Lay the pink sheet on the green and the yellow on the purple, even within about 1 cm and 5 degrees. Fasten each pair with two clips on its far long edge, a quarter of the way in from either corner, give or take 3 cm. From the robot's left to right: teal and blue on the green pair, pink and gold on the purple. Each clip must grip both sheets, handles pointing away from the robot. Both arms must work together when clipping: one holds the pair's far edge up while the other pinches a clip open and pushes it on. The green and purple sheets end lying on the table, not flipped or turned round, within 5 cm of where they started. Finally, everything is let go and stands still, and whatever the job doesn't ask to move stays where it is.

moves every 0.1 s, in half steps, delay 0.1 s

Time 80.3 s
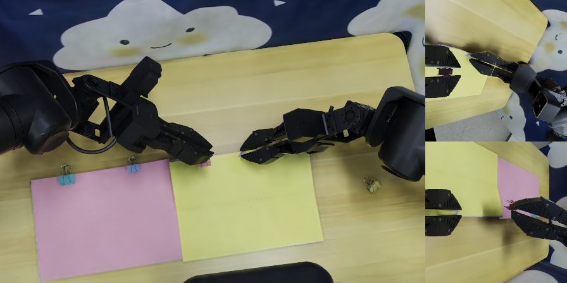C578 R517741298431571487483501598009e631673255 L498722294577561480518450415014e403632257

R504454482 L503502497500506500490
R504464482
R504470482
R503474484
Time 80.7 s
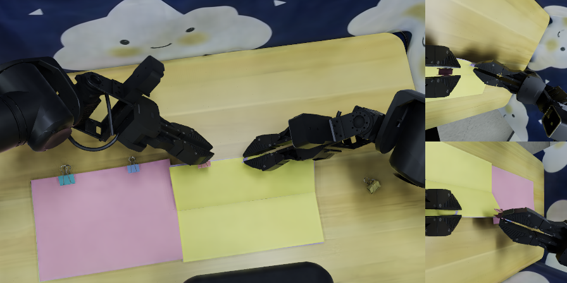C578 R518734294431571487483501598009e634668254 L498722294576561478516450415014e404632258

R503480488
R502484490
R501488492
R501488492
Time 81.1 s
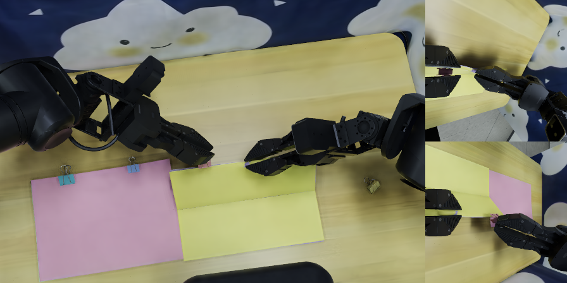C578 R518731291431571487483501598009e635665253 L499722294576561478516450415014e404632258

R502488490
R502486490
R501488492
R502494496
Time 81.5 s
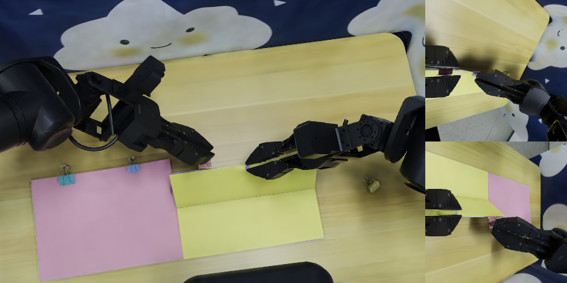C578 R519729289431571487483501598009e636663252 L499722294576561478516450415014e404632258

hold
hold
hold
hold
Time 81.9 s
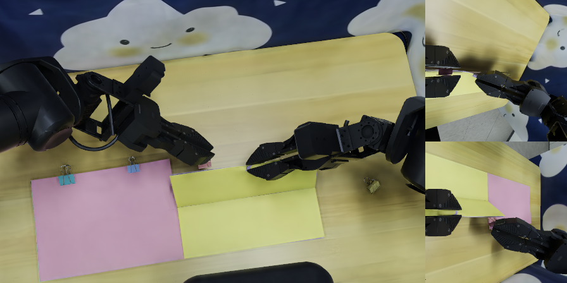C578 R519728289431571488483500598009e637662252 L499722294576561478516450415014e404632258

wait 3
L500506500
L501512498
L502512496
L500512496
L501514494
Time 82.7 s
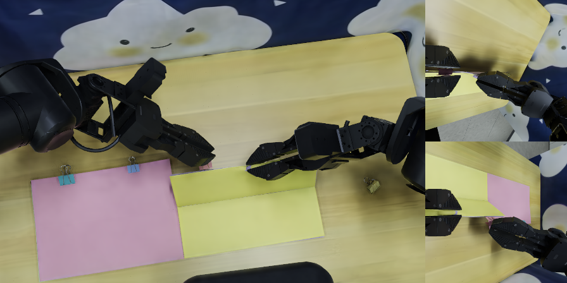C578 R519728289431571488483500598009e637662252 L499723293576561478515450415014e404633259

L499512493
L500512491
L501512492
L499512493
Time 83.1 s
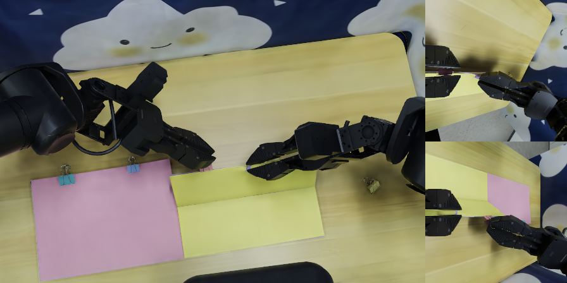C578 R519728289431571488483500598009e637662252 L499726292576561478515450415014e404634259

L499512493
L499514493
L499512493
L500512491
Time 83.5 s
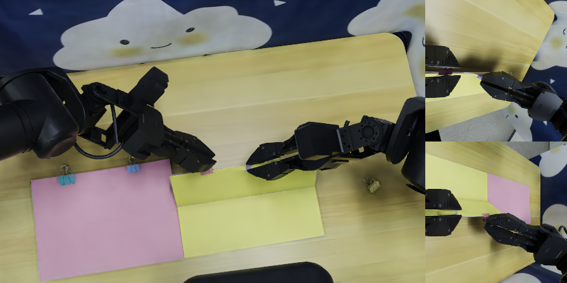C578 R519728289431571488483500598009e637662252 L500728291576561478515450415014e404635259

L500512491
L499512493
L499506497
hold
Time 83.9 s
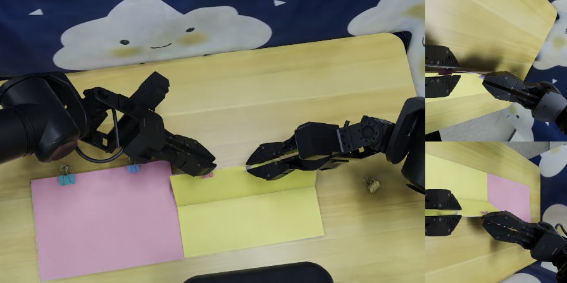C578 R519728289431571488483500599009e637662252 L500730290576561477515450415014e404636259

hold
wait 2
L498502499500500500527
L498500499500500500527
L500500500500500500522
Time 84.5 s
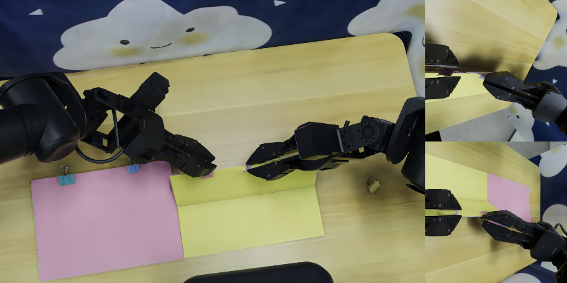C578 R519728289431571488483500599009e637662252 L500730290576561477515450415024e404637259

L500498500500500500508
L499490506
L498482510
L491462516
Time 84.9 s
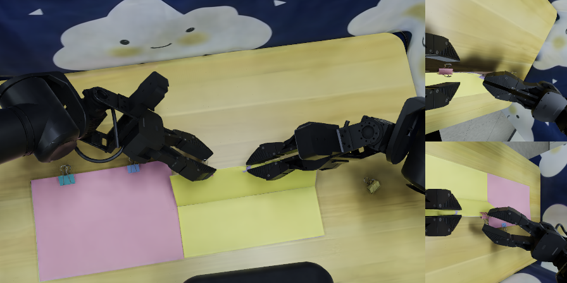C578 R519728289431571488483500599009e637662252 L499729290576561477515450415039e404636259

L484446521
R498508510 L474436519
R496516520 L465436509
R495514515 L477460503
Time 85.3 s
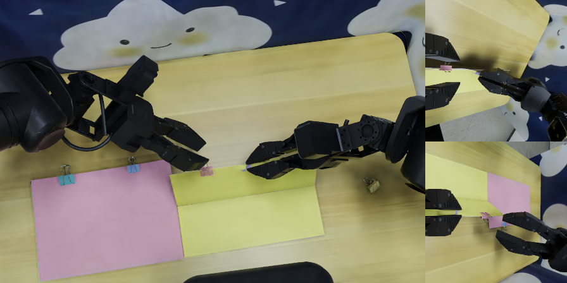C578 R519729290431571488483500598009e636663252 L495719293576561477515450415039e402631256

R494526524 L486476502
R493544541499500502492 L486480498
R493558541 L490484502
R494562532 L496494500
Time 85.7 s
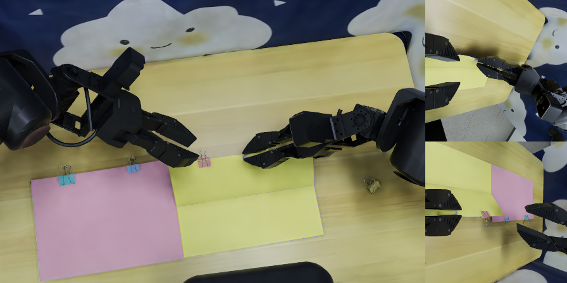C578 R518735297430571488483499598009e633669254 L492713293576561478515450415039e400627252

R496560518
R497556512
R498544504
R499534502
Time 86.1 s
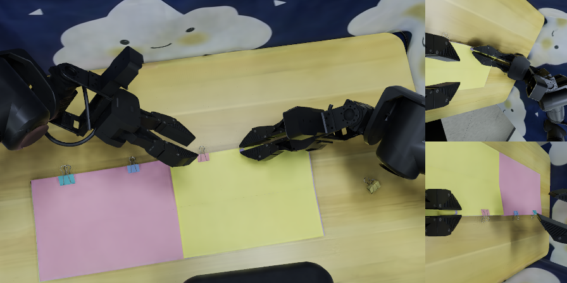C578 R517745301430570488483499599009e629675256 L491713293576561478515450415039e400627252

R500518500500500500517
R501508498500500500517
R501504498500500500514
R501502498498500499506
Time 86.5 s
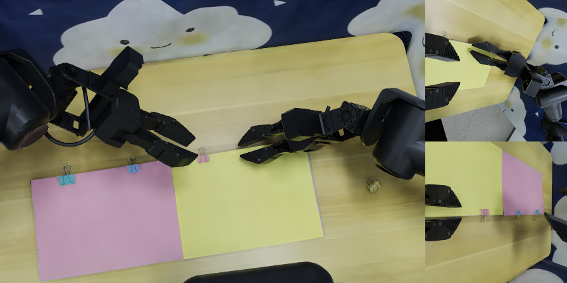C578 R516748301430570488483499599021e628676256 L491713293576561478515450415039e400627252

R510488498
R516474494499502497500
R536464492502512490500
R553462489503520484500
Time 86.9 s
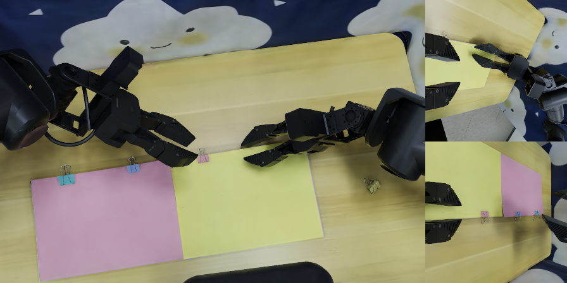C578 R520744300431572491487501599024e632671254 L491713293576561478515450415039e400627252

R565472483502524481500
R568482480503526479500
R547492484500516485500
R545492483498516486516
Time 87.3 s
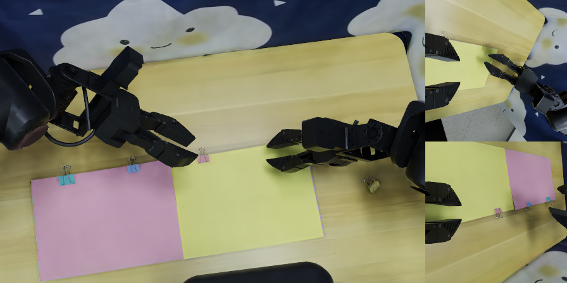C578 R531740298440580502503500600024e638661250 L491713293576561478515450415039e400627252

R560492483497524481516
R544492489500516485512
R544494489499516487507
R559496485497524481500
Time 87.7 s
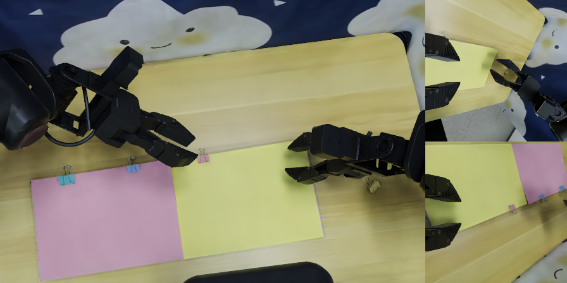C578 R541739294449586508517501599040e641653247 L491713293576561478515450415039e400627252

R546496490498516486500
R542494490497516488500
R560498487495526482500
R543498493498516486500
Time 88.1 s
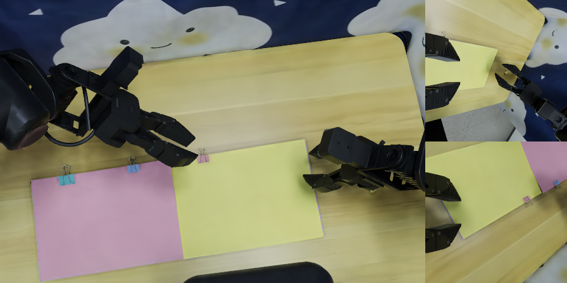C578 R552739291461591512533502595043e642648245 L491713293576561478515450415039e400627252

R543498493497516488500
R557498484492526483500
R543498491495518487500
R543500497497516488500
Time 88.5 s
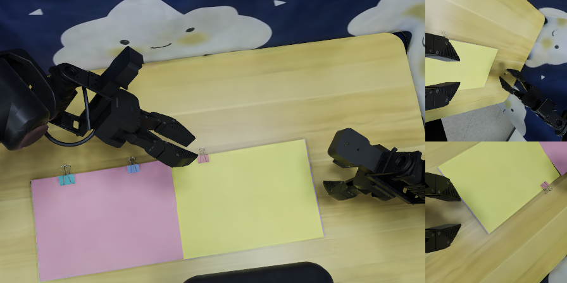C578 R562740288473595513546501589043e642644243 L491713293576561478515450415039e400627252

R562504488492526483500
R547502492494518489500
R546504494492518488500
R556508488489524486500
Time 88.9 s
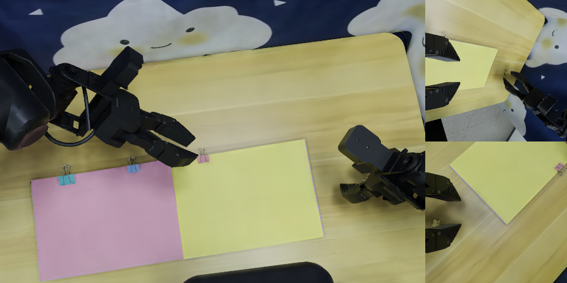C578 R572740285484598511558500581043e643643243 L491713293576561478515450415039e400627252

R542508495491518490500
R536508492492514492500
R535508489492514492500e501488498
R535506489492514492500
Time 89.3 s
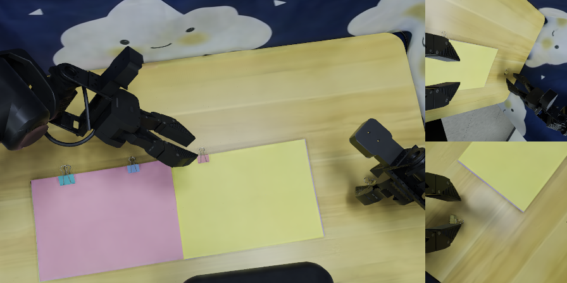C578 R580741284492599507568501573043e643642242 L491713293576561478515450415039e400627252

R528506491494512493500
R522506495495508496500
R514504498496506498500
R514502498497506497500
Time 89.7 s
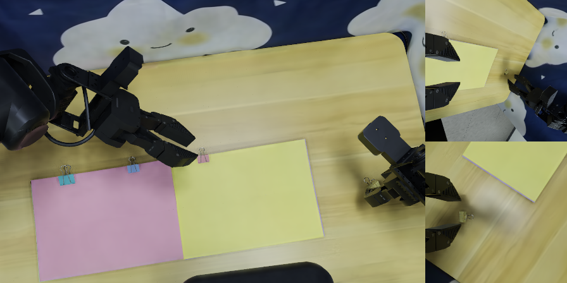C578 R585742282496600504573500568043e643641242 L491713293576561478515450415039e400627252

R516504494495506496500
R516504494495506496500
R515504496497506497500
R510504498
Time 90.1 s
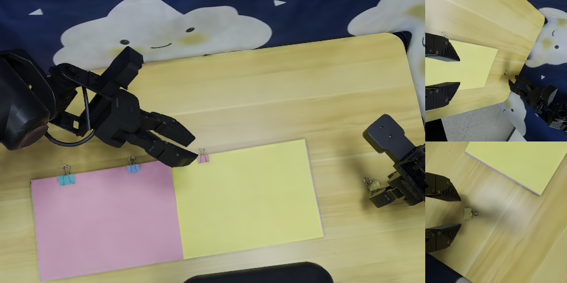C578 R588743281499600501576500565043e643640242 L491713293576561478515450415039e400627252

R505502498
R503502497
hold
hold
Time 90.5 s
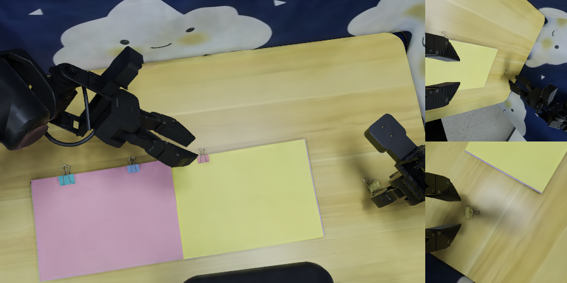C578 R589743281499600501576500564043e643640242 L491713293576561478515450415039e400627252

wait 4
R499510502498502499500
R498520504
R494538504
R495550502
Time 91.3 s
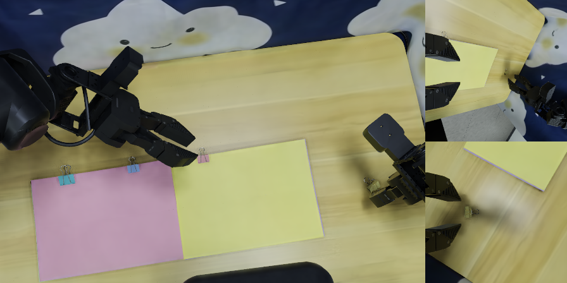C578 R589746282500600501577499564043e643643243 L491713293576561478515450415039e400627252

R493548495 L505502502500496500500
R495540496 L511502505500492500500
R496526498 L521504507498482499500
R496514498 L528508510497476497500
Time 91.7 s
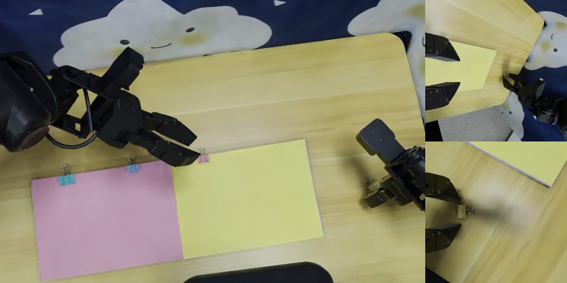C578 R589754282500600500577500564043e642648244 L493713294577561482520450416039e399627252

R498506499497502501472 L534508508497472497500
R498502499497502501472 L537508510497470497500
R497484501500500500480 L540506509496472494500
R495466502502500501492 L539508511495470496500
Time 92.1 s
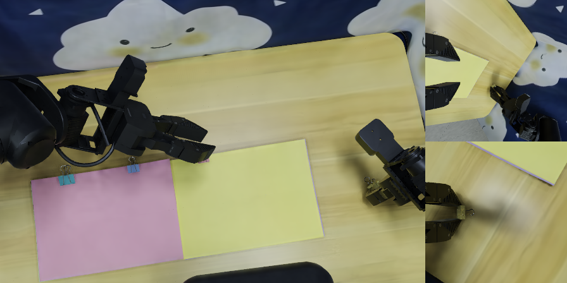C578 R589755281500600499578501563023e642649244 L499715297580560498537448423039e397630250

R487444514505496504493 L537510510497472497500
R478434521508492506493 L536506507498474495500
R480452520509494504490 L524504504497482497500
R465468524511490509490 L523504503497484497500
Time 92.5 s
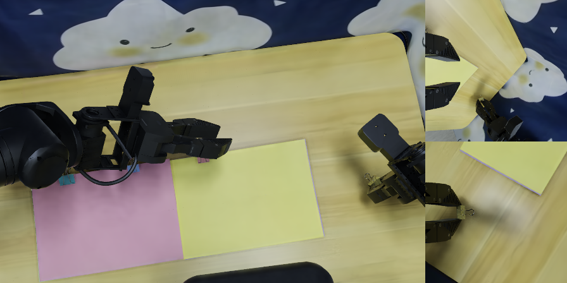C578 R586746282497600501576501565023e642645244 L506717300580558513550445433039e396634249

R447470531514484513490 L527504512499478497500
R452472529515486511490 L525506502497482497500
R448474529513484515490 L525506502497482497500
R442474533515482515490 L526506510496476498500
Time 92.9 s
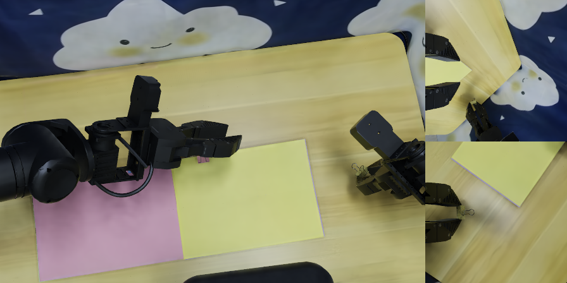C578 R577741287489599509569502572023e642644244 L510718302579557524558444441039e396637250

R448476534514486513490 L527506503497482497500
R443478529512484516490 L530504502497482497500
R437476533513482519490 L529508509496478498500
R447478527513484515490 L530506502497482497500
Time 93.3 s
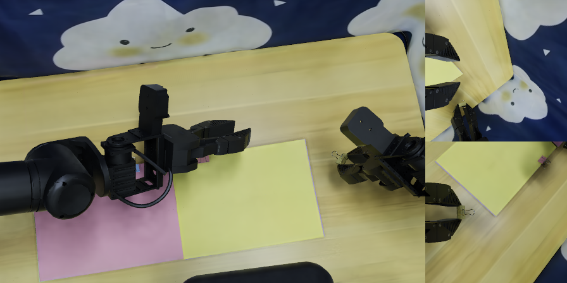C578 R566737293477596515560502580023e642644244 L515720305574557536567442453039e397642253

R443484529512484516490 L527506503497482497500
R435490533513482521490 L530508507497478497500
R447494525509486515490 L527506503497482497500
R449500517507486514490 L526508501497484497500
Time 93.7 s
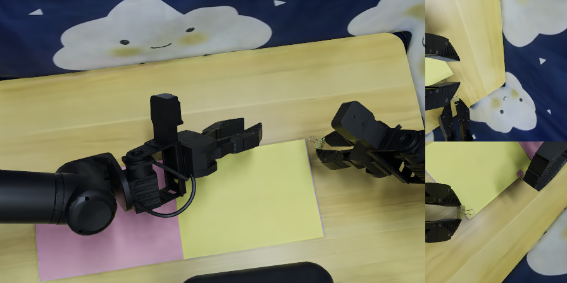C578 R555734300463591521550501587023e642646245 L520721307569556546572441464039e401648257

R438498527509482519490 L525506507499480497500
R451502522506486516490 L526504501497484497500
R459502519504490515490 L519502497497492497505
R461500518504490515490 L510500502500494500505
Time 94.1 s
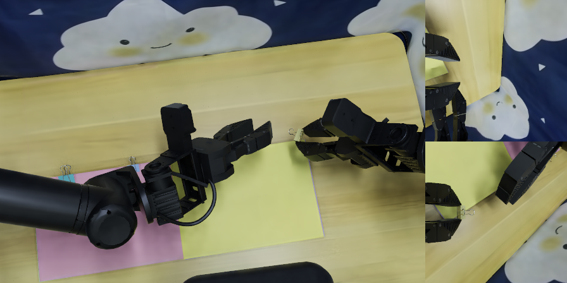C578 R544733305451585521540501592023e641651247 L524722308564556553575439474039e406654262

R467502516504490511490 L507500503
R473502512503492508490 L508500501501496498500e505516502
R475500511503494508490 L505500502e503516499
R483500508502498505490 L504502500
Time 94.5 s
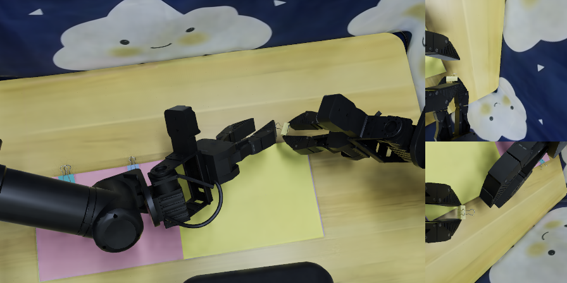C578 R538733308444580520533500594023e640655248 L525723308562556555576439476043e408656263

R487500505500498504490
R486500507500496504490
R485500509502496505490
R483498508501496507490
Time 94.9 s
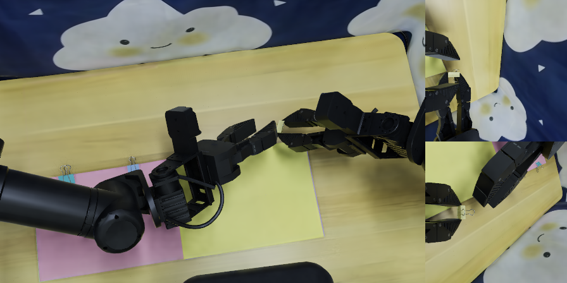C578 R536733309441578519531501595023e639658248 L525723308562556555576439477043e408657263

R487500505500498504490
R494502504
R497500503
R498498504
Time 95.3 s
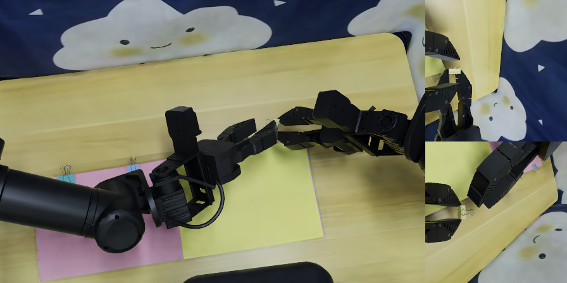C578 R534733310439577518530501596023e639659249 L525723308562556555575439477043e408657263

hold
hold
R497498503
hold
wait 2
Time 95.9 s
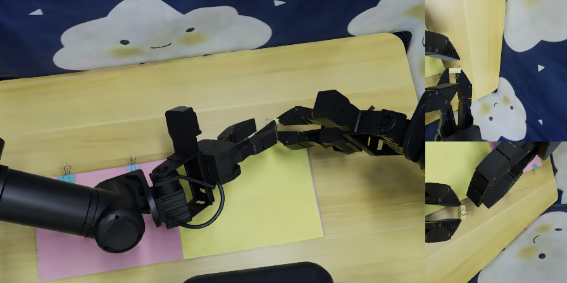C578 R533733310439577518530501596023e639659249 L525723308562556555575439477043e409657263

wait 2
L508504506
L514510513
L522516521
L524520524
L521516518
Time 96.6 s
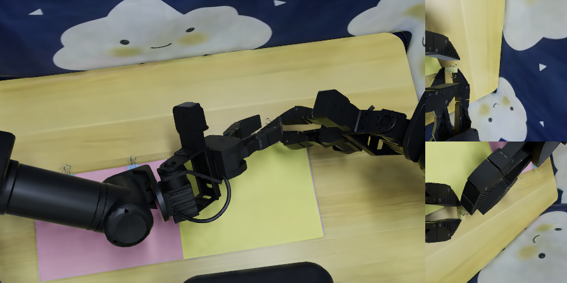C578 R533733310439577518530501595023e639659249 L529725311562555555576439476043e412658265

L510512511
L505506504498500499476
L502502501498500499476
L501502498500500500482
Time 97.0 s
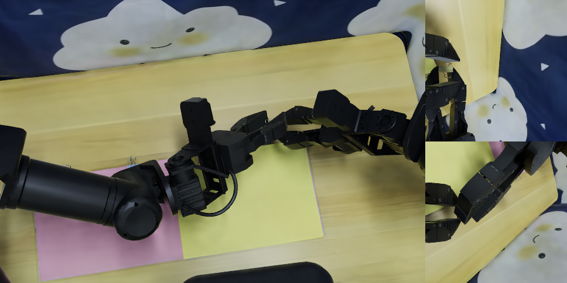C578 R533733310439577518530501595023e639659249 L531727314562556555576439477032e414660267

L502500496500500500493
L502500496500500500494
L503500497500502500494
L503500497500502500494
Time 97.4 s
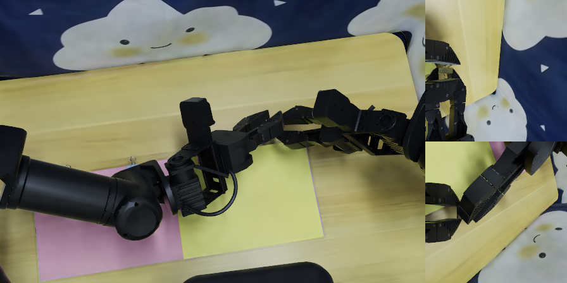C578 R534734310439577518530501595023e639659249 L531727314562556556576439477026e414660267

R500500500502498501515 L502500496500500500504
R500500500502498501515
R503502499500500500511
R505504498498500499505 L496502505
